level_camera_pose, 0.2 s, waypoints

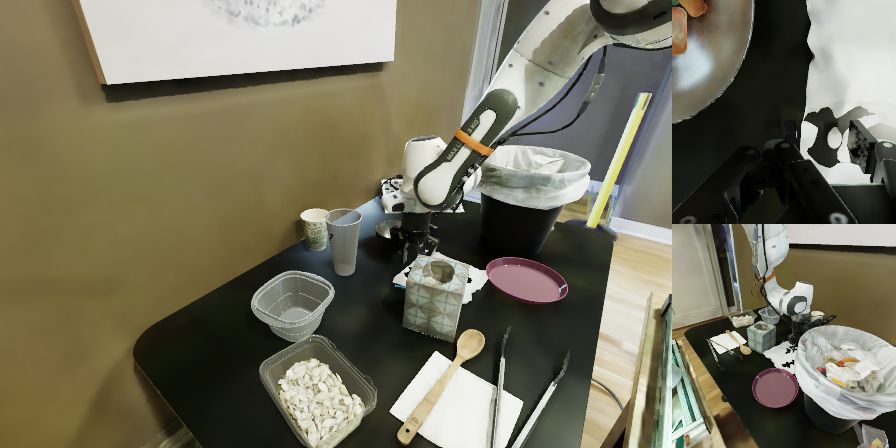R 197 526 760, 0 100 0, 77 0 -63, 40. Camera 552, -1 47 89, 100 3 0
R549631440500600500577500437040

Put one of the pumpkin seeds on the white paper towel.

hold
